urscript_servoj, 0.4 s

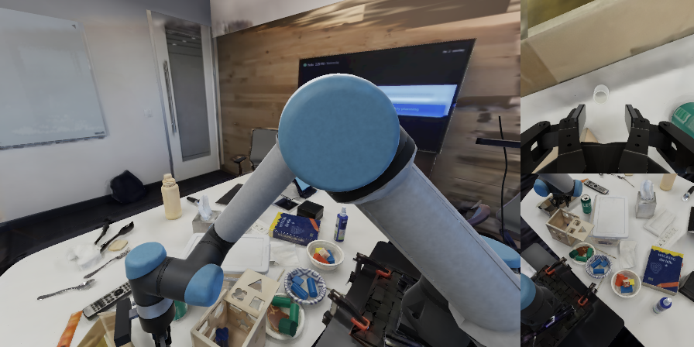R joints -152 -43 97 -145 -90 -42, 501 422 80, 1 0 -100, 94 -34 1, 46. Camera 100 526 684, 61 -71 -36, -75 -66 1
servoj([-2.6476, -0.7441, 1.6955, -2.5286, -1.5718, -0.7306])
rq_move(117)

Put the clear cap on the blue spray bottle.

servoj([-2.6315, -0.7341, 1.6822, -2.5208, -1.5732, -0.8542])
